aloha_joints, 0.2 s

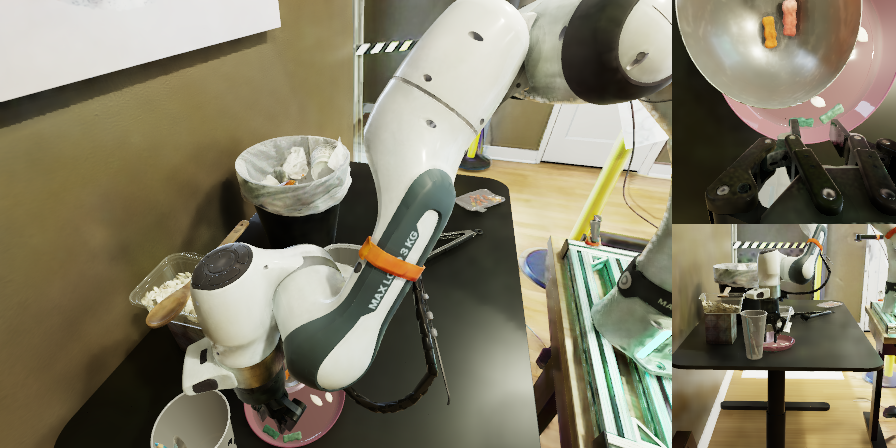R joints 15 50 19 -95 -21 141 -38, 559 370 48, -3 3 -100, -99 13 3, 37. Camera 345 556 642, 33 -73 -60, -92 -38 -4
[0.269, 0.876, 0.337, -1.652, -0.359, 2.457, -0.672, 0.42]

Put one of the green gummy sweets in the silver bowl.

[0.300, 0.909, 0.299, -1.632, -0.391, 2.496, -0.634, 0.42]
